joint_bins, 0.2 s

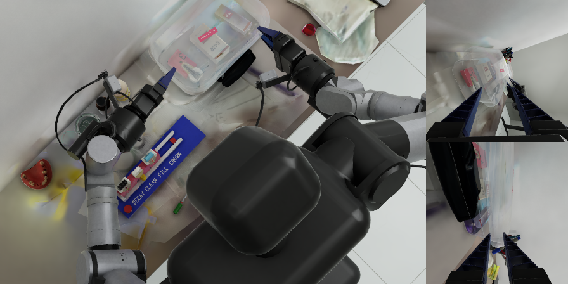R joints 20 -54 20 -101 93 24 -37, 366 -408 110, 94 3 -33, 34 -1 94, 29. L joints -41 18 -36 -65 106 38 103, 439 -140 159, 28 -92 -27, -28 -35 89, 71. Camera 55 67 1439, 14 -13 -98, -69 -72 0

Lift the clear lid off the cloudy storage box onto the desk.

136 115 115 101 43 117 52 0 128 128 128 128 128 128 128 174
